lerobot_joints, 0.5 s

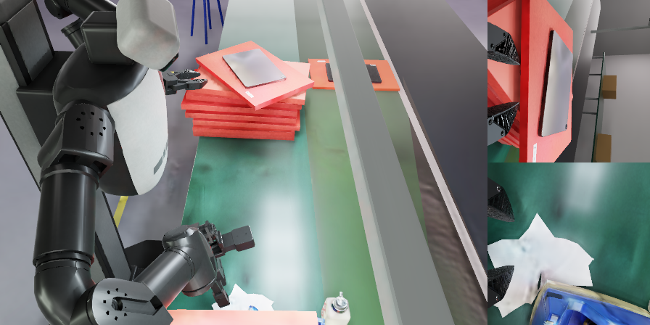R joints -54 -71 96 -132 -108 24 -59, 261 -222 41, 26 0 -97, 24 -97 7, 56. L joints 100 31 12 -135 27 -51 49, 118 485 268, 77 60 -21, 61 -79 0, 48. Camera 341 -747 1013, -4 73 -68, 100 6 0
{"right_j1.pos": -53.9, "right_j2.pos": -71.2, "right_j3.pos": 96.1, "right_j4.pos": -132.4, "right_j5.pos": -107.7, "right_j6.pos": 23.9, "right_j7.pos": -59.5, "right_grip.pos": 61, "left_j1.pos": 100.1, "left_j2.pos": 30.7, "left_j3.pos": 12.5, "left_j4.pos": -134.8, "left_j5.pos": 27.1, "left_j6.pos": -51.4, "left_j7.pos": 48.6, "left_grip.pos": 52}

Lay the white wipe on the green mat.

{"right_j1.pos": -54.7, "right_j2.pos": -72.5, "right_j3.pos": 97.3, "right_j4.pos": -133.4, "right_j5.pos": -101.9, "right_j6.pos": 29.7, "right_j7.pos": -54.5, "right_grip.pos": 60, "left_j1.pos": 100.1, "left_j2.pos": 30.7, "left_j3.pos": 12.5, "left_j4.pos": -134.8, "left_j5.pos": 27.1, "left_j6.pos": -51.4, "left_j7.pos": 48.6, "left_grip.pos": 52}
